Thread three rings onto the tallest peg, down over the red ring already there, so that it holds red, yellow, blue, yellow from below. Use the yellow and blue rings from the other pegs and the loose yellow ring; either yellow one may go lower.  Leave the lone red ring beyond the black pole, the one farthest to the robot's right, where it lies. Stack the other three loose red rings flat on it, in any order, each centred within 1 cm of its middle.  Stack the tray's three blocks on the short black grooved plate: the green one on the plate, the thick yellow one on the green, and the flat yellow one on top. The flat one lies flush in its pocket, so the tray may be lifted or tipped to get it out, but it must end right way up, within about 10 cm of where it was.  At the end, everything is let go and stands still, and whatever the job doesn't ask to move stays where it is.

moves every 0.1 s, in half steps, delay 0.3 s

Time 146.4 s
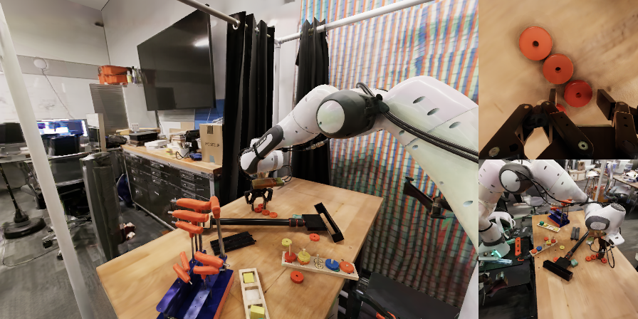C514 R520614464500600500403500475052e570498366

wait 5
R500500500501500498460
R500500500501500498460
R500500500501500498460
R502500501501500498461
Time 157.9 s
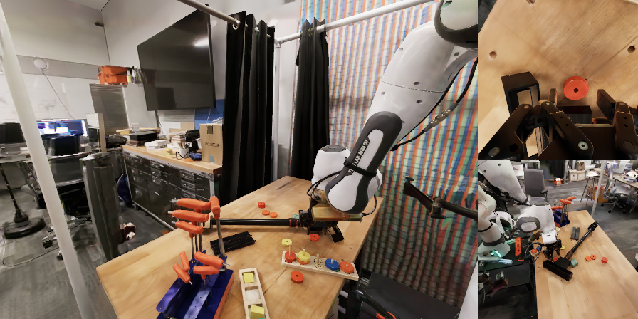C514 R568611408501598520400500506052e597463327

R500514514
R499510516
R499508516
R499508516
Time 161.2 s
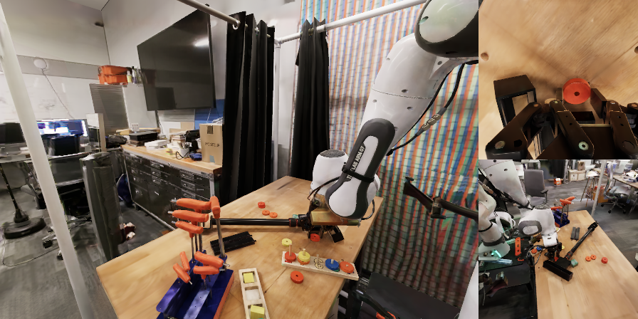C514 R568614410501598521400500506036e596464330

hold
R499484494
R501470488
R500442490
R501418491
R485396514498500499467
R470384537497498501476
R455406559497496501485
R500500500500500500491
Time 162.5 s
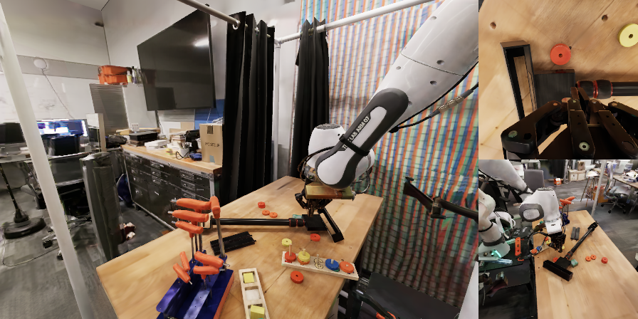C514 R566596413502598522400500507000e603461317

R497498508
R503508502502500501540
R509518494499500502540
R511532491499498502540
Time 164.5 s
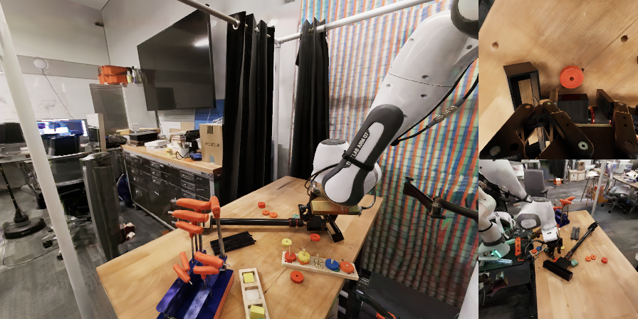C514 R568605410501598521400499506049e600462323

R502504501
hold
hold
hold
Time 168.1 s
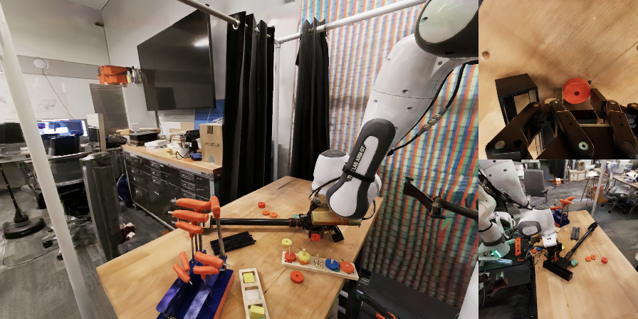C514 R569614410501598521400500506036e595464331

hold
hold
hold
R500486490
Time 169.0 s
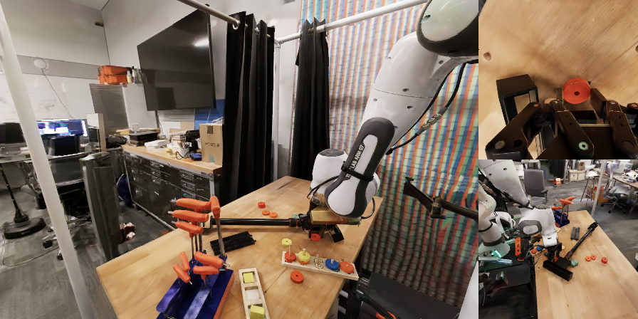C514 R569612410502598520400501507036e597464328

R456396557
R449424571
R447454578
R462480559
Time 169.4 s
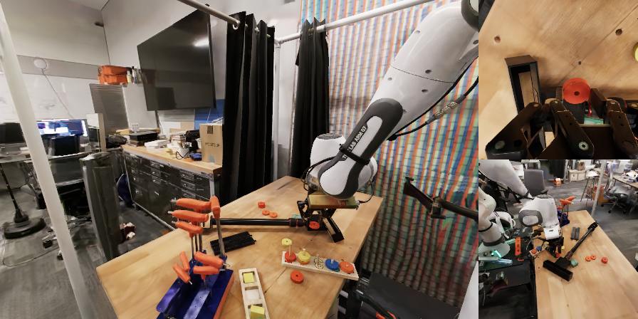C514 R566597414502598520400500507036e601461321

R462494566
R458502575
R452502588
R462504573
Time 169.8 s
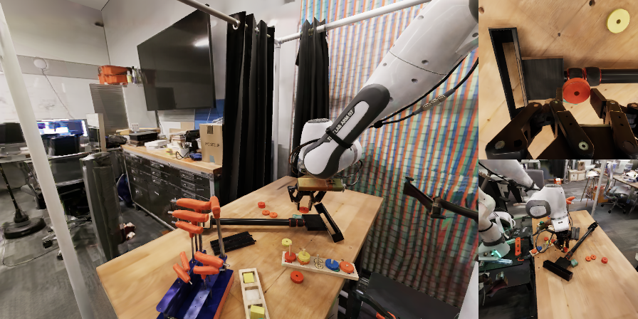C514 R559590422501598521400499507036e599462321

R460506577
R456508582
R451506590
R462506573
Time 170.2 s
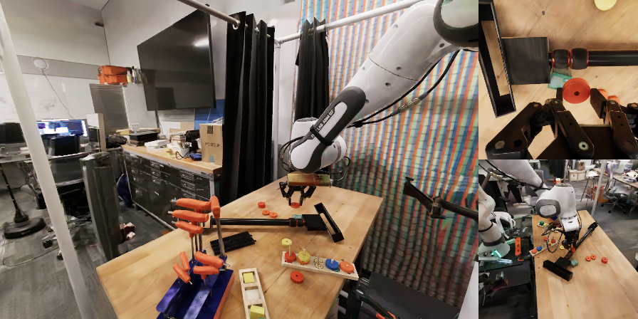C514 R553590431501598520400499507036e594464328

R460506577
R458506583
R451504593
R462504576
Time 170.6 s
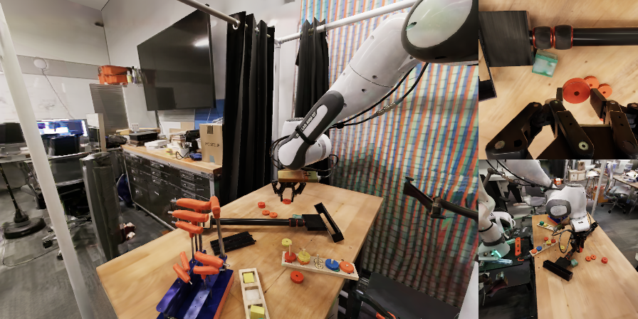C514 R547590441501598520400499507036e588467335

R460508579
R460512584
R453510594
R467510577
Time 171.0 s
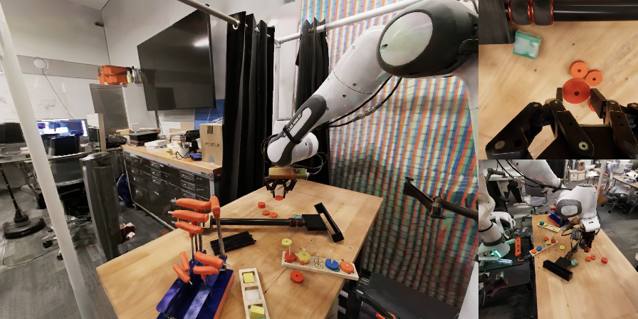C514 R540590450501598520400499507036e583471342

R466518581
R464526584
R457528594
R468524578
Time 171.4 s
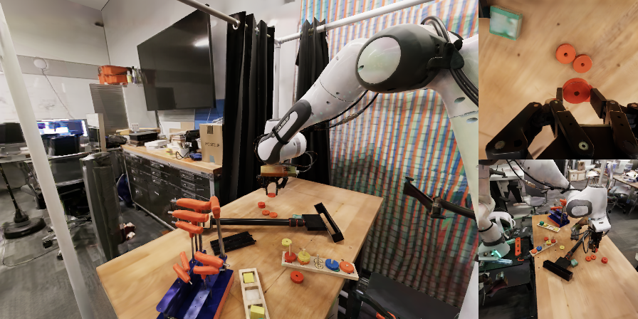C514 R534591459501598520400499507036e578477348

R475538568
R483548556
R486550549
R488548545
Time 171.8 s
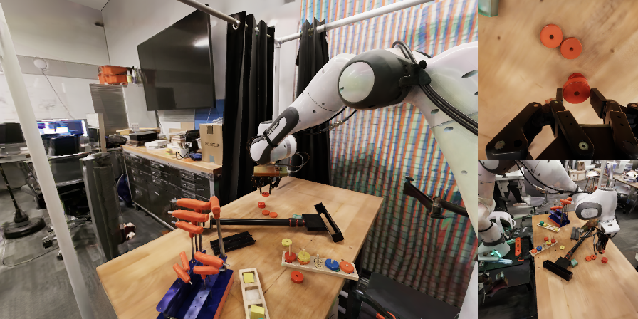C514 R528594468501598520400500507036e574484355

R491540542
R495524535
R498520528
R501518523
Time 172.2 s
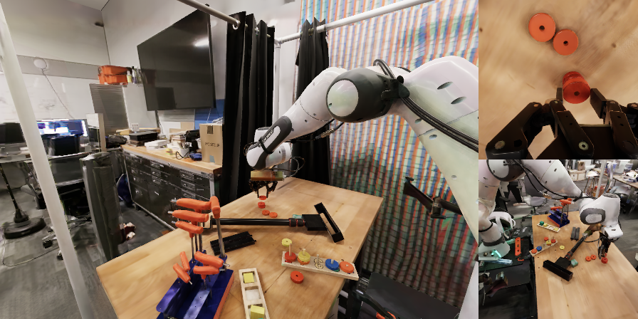C514 R526601471501598519400500507036e571489359

R502518518
R504520519
R504522519
R504522519
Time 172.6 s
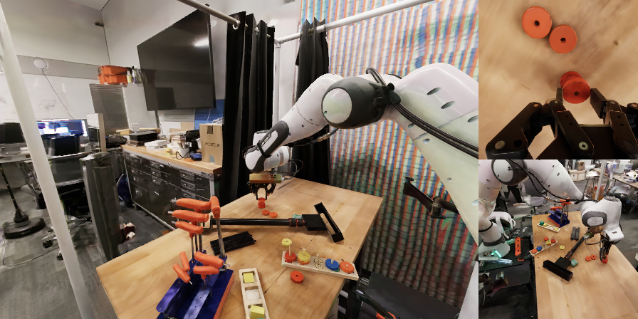C514 R525605473502598519400501507036e570492361

R502518521
R501512520
R501506520
R501504520504498501490
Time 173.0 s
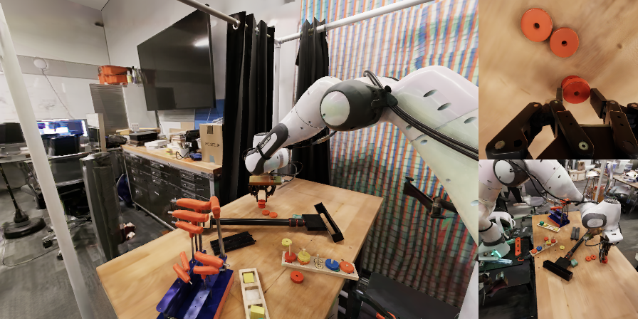C514 R526607472502598518400501507036e570493362

R502502521
R502502521
R503504517
R502504511
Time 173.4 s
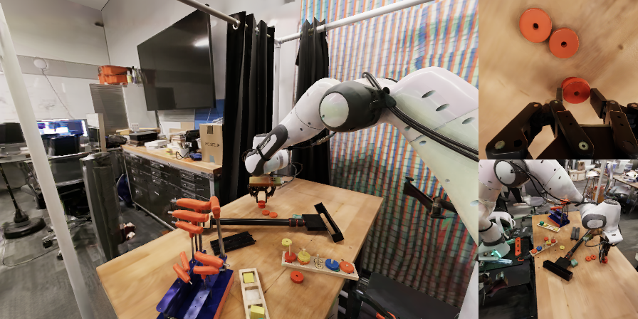C514 R525607473502598518400501507036e570494362

R501502506
hold
hold
hold
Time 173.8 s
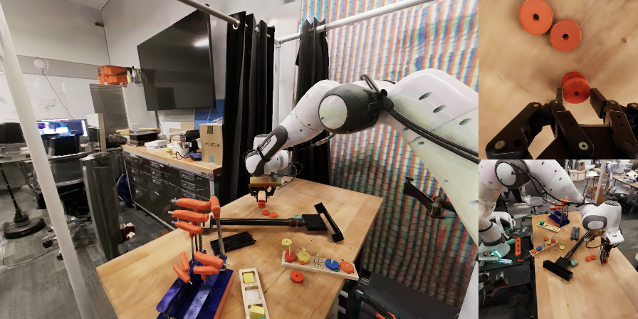C514 R526608475502598520400500506036e570495363

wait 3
R501500498500500500516
R501500498500500500516
R501500498500500500516
R501500498500500500510
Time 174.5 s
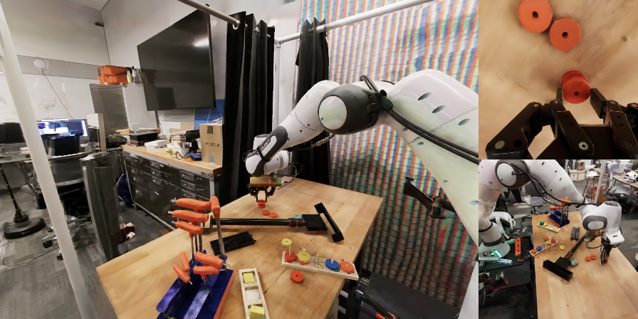C514 R526608475502598520400500506036e570495363

hold
hold
hold
hold
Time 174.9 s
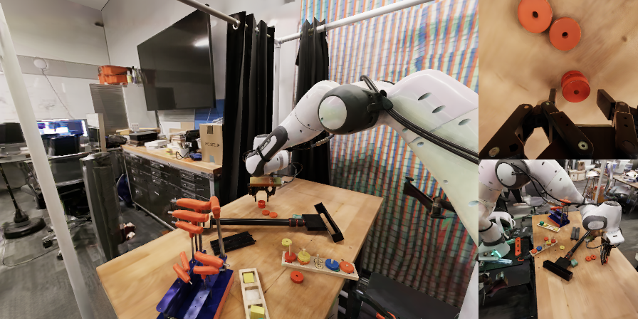C514 R526608475502598520400500506052e570494363

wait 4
R502468487
R503436478497500501500
R506428448
R513430417493500500500
R518444393489500498500
R517464408491500496500
R519476402492500497500
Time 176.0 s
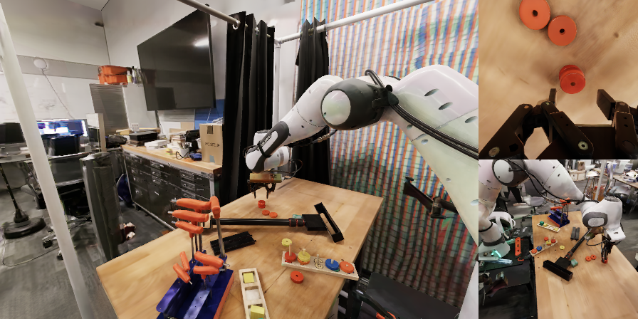C514 R525600472500598520400499506052e572489359

R521484398492502497500
R525488389492502497500
R520486414
R519486411
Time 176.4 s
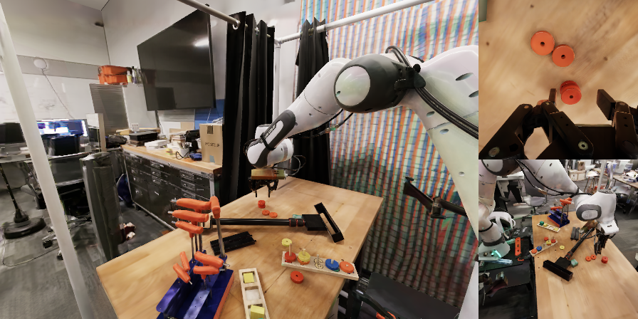C514 R526597461500599517400499504052e574482353

R519488409498506499500
R520490397498506499500
R517490419498506499500
R518488418500506500500
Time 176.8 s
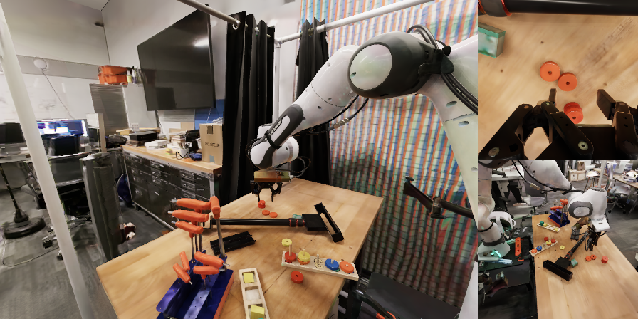C514 R528596449500599514400500503052e577476347

R518488413500506500500
R521488403498506499500
R517488422498506499500
R517486419499506502500
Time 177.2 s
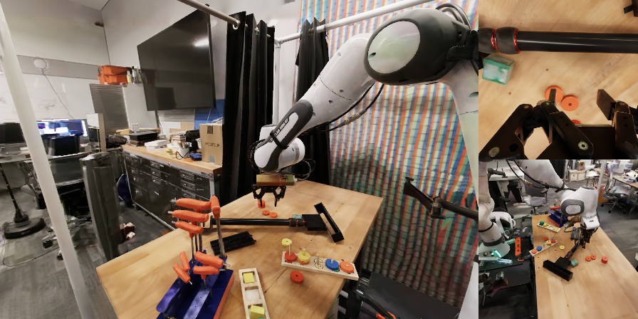C514 R529597437501599512400500503052e580472341

R516486416499506502500
R518488403499506502500
R513488424
R514488420
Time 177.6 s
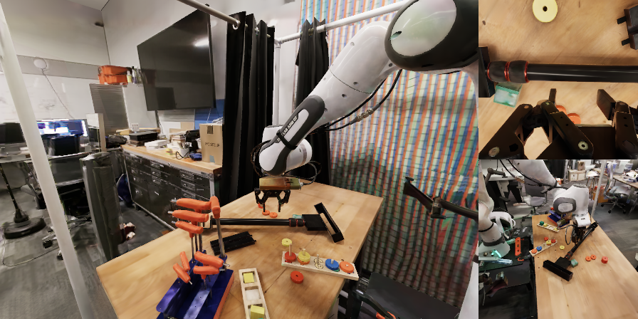C514 R531597426501600510400500503052e584468334

R516486416500506500500
R516488406498506499500
R514488427500506500500
R513486424499506502500
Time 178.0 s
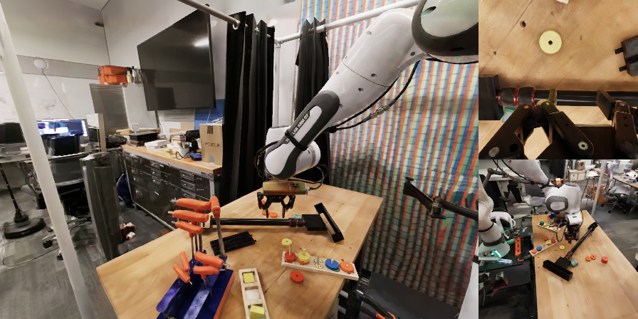C514 R532597414501600508400500503052e588465328

R514486420499506502500
R515488408499506502500
R511488427499506502500
R512488426499506502500
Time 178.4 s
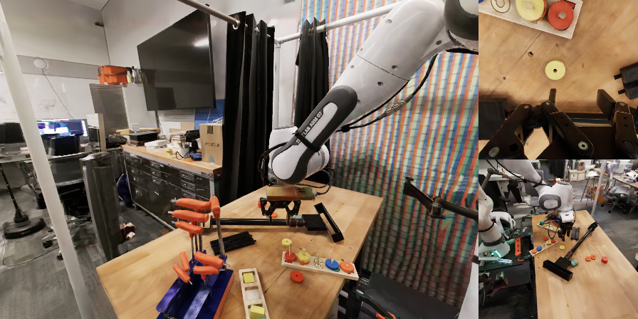C514 R534597402501600506400501503052e592463322

R513488421499506502500
R513490410499508502500
R510490429499508502500
R509494426499508502500
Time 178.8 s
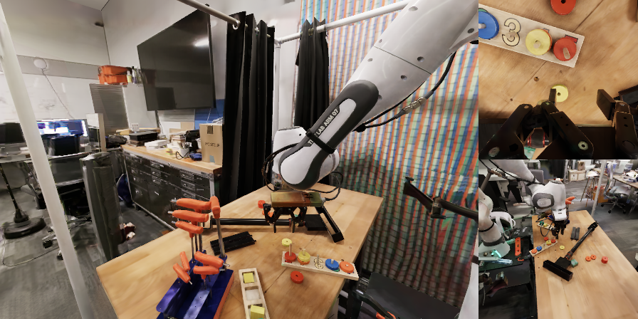C514 R535597389501600504400501503052e597461316

R512500423499506502500
R511506417498506503500
R506504431498508503500
R504512445499508504500
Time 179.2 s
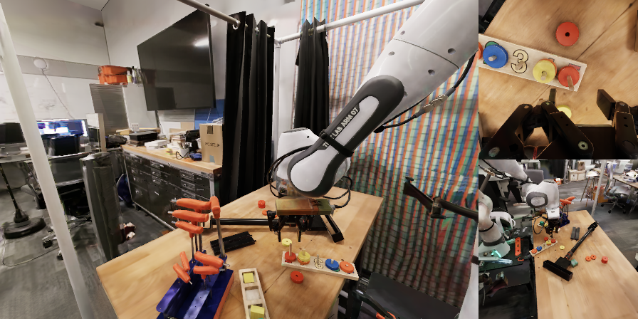C514 R537598380502600503400502503052e601460311

R501516460499508504500
R498520467498508503500
R496520473498508503500
R493518478498508503500
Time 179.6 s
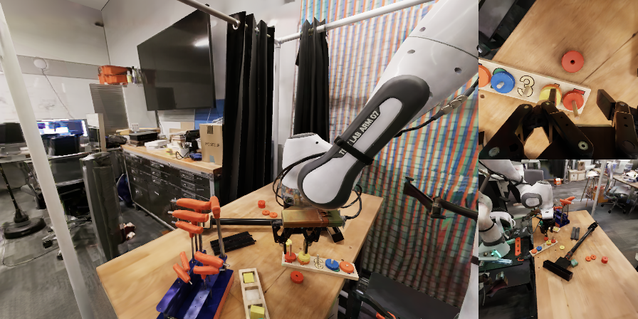C514 R539601371502600502400502502052e603460308

R492516483498508503500
R491516484496508502500
R490516486496508502500
R489516488497508501500
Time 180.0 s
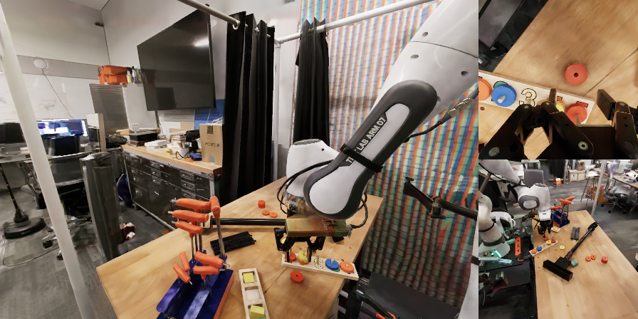C514 R540604367501600502400501502052e603460308

R488516489499508502500
R488512492499508502500
R489506495499508502500
R489502498499508502500
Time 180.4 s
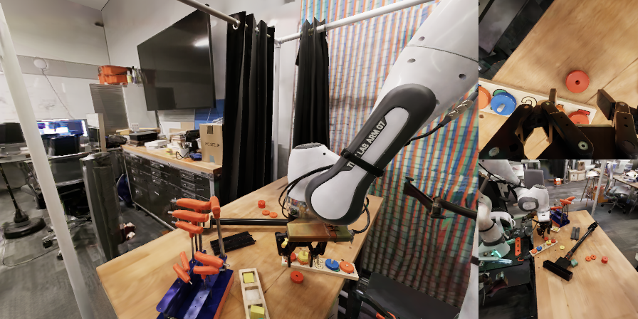C514 R540606365501600501400501503052e602460309

R488500499499508502500
R488500499499508502500
R488500499499508502500
R490500500499506502500
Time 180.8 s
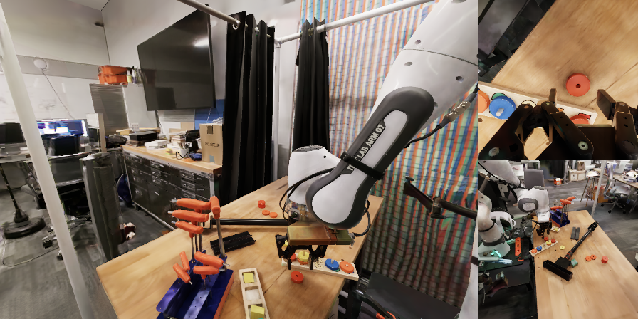C514 R540607365501600501400501502052e602460309

R492500502
R495500504
R497498505
R497498505
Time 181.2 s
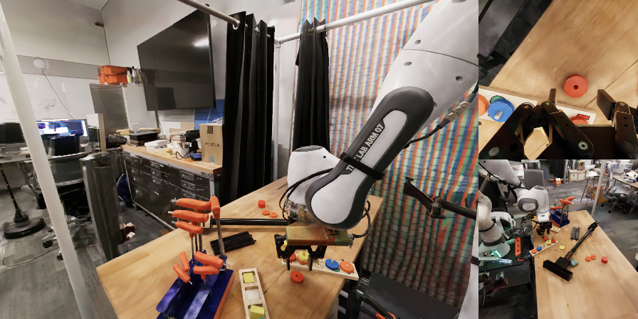C514 R539607364500600500400500505052e601460309

hold
hold
hold
hold
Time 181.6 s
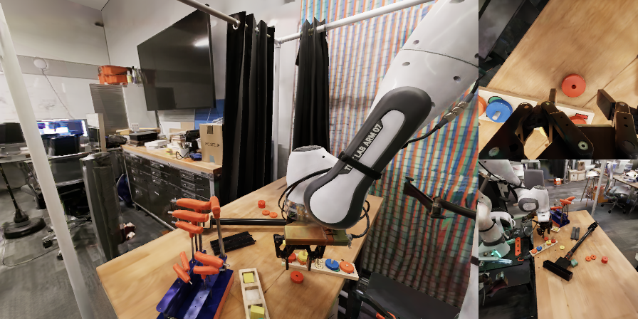C514 R538607365500600500400500506052e601460310

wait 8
R503508499
R503516499
R503524499
R503526499
R499528502
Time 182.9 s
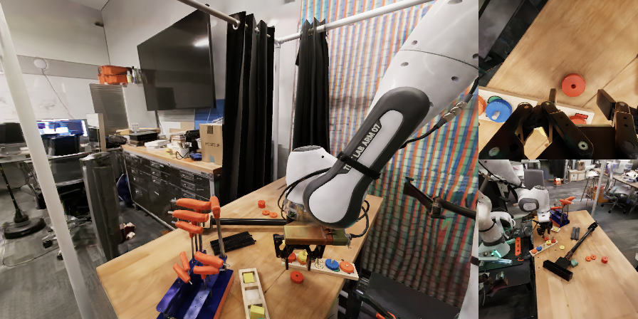C514 R538607365500600500400500506052e600460310

R498526503
R498526503
R497526505
R497526505
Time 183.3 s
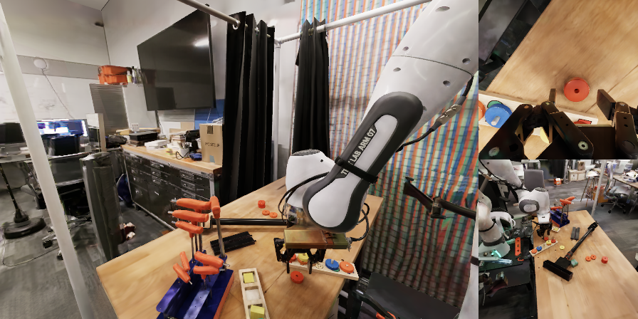C514 R539610364501600499400501506052e598460312

R497520505
R497514505
R497508505
R497504505
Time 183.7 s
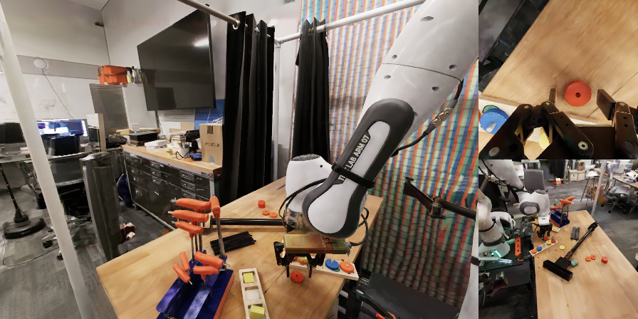C514 R539613364501600499400501506052e595461314

R498502503
hold
hold
hold
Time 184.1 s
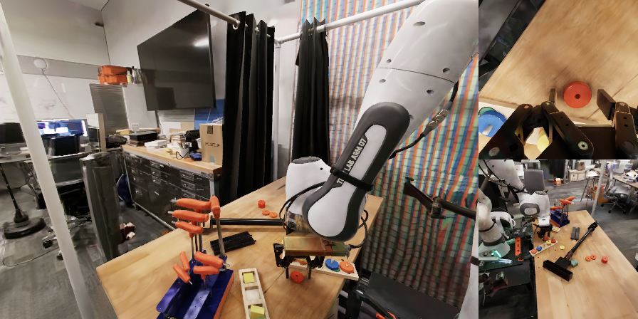C514 R538614365500600500400500506052e594461315

hold
hold
R503500499500500500460
R503500499500500500460
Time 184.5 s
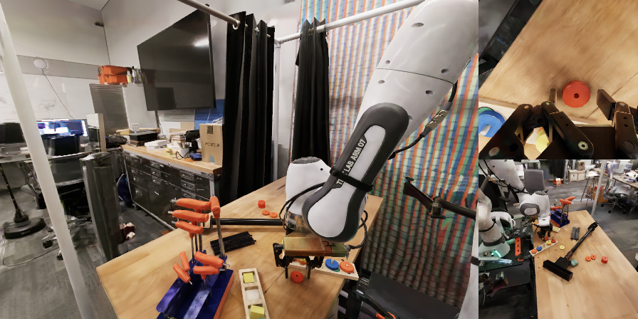C514 R538614365500600500400500506052e594461316

R503500499500500500460
R503500499500500500461
R503500499500500500465
R503500499500500500465
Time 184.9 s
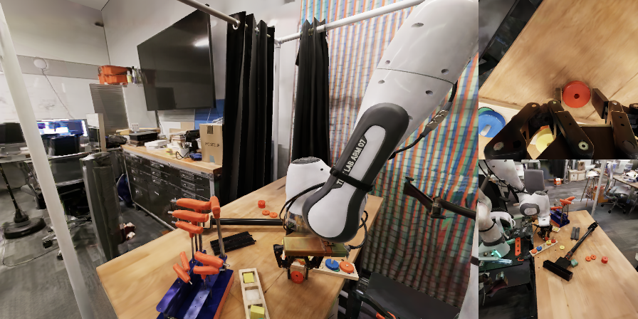C514 R538614365500600500400500506036e594461316

R503500499500500500465
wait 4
R503466502500498500490
R502434504500494500490
R500396522500486500490
R494366540500480500490
R489374563500478500490
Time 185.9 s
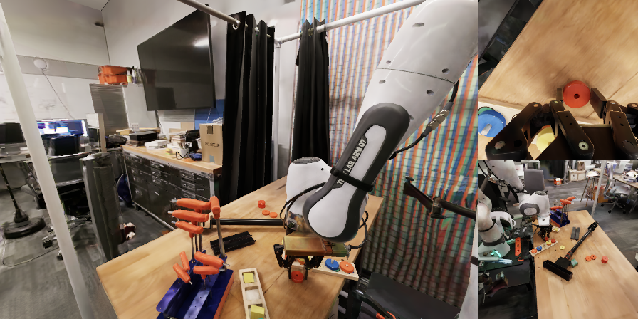C514 R539613365500600500400500506036e597461313

R487394579500478500490
R487420583500478500490
R487450590499480497490
R483468595498480496490
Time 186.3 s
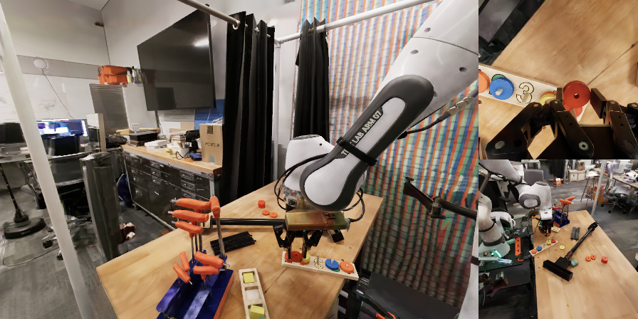C514 R538595374499600501400499495036e605460307

R481480601497480493490
R478490606497482493490
R477498608497482493490
R474502608496484495490
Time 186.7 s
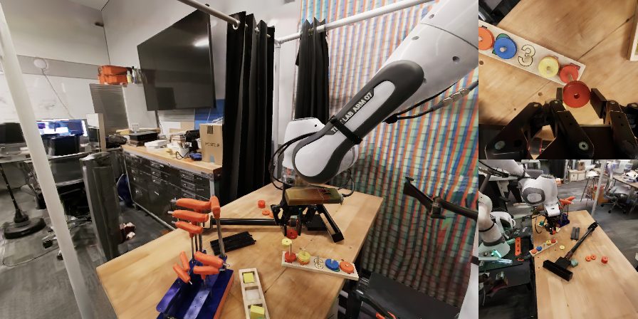C514 R538590385497600502401498487036e605460309

R476502578495488494490
R473502578493488495490
R471500582495488497490
R470498593494486498490
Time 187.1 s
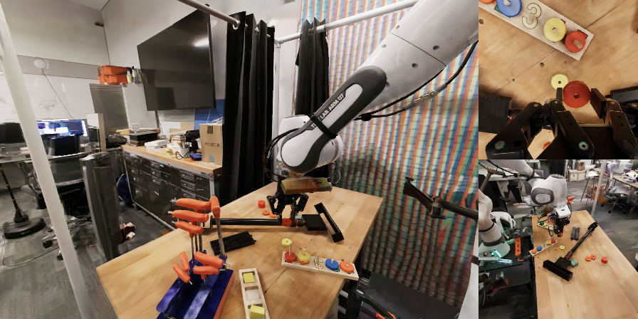C514 R537589399499600502402499480036e599461316

R473500571494490498490
R472502576494488498490
R469502581494488498490
R467500594496486499490
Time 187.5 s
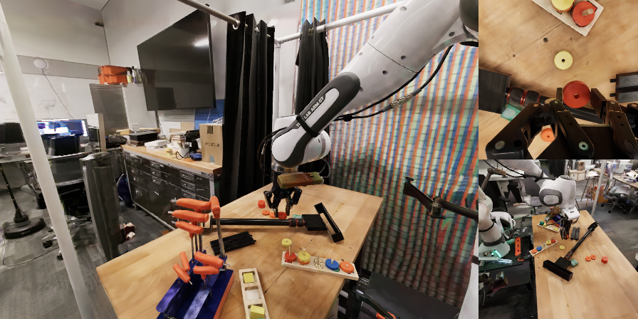C514 R536589411500600502403500475036e593463323

R470500572496490499490
R470502576494488498490
R467502579494486498490
R464502592494486498490
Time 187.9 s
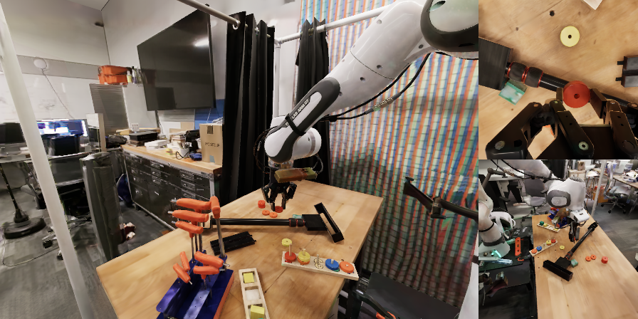C514 R535589423500600502405500470036e587466331

R464502602496486499490
R462504605496484499490
R461506607496484499490
R462506576493488500490
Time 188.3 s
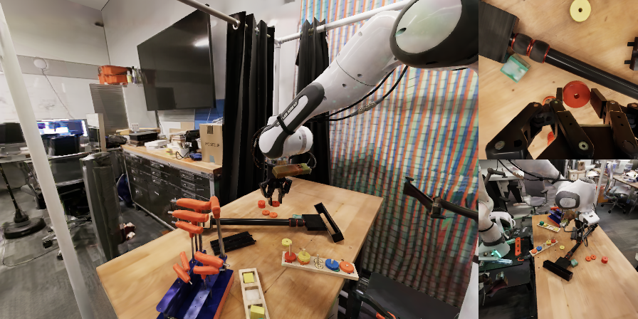C514 R534589433500600502406501465036e583469337

R461508575493488500490
R457508580494486501490
R455506590494484501490
R455514598494482501490
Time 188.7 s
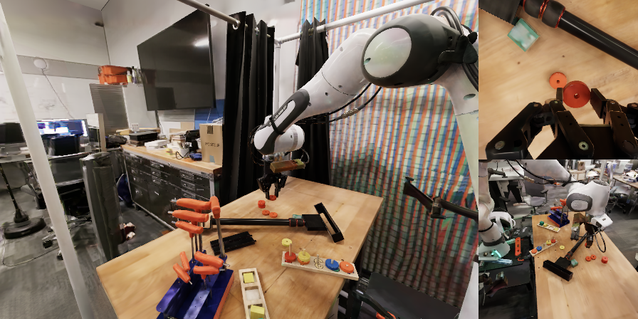C514 R533589446501600502409502460036e579475345

R453522601494482501490
R453530601494480501490
R453526572493484503490
R454538556495486504490
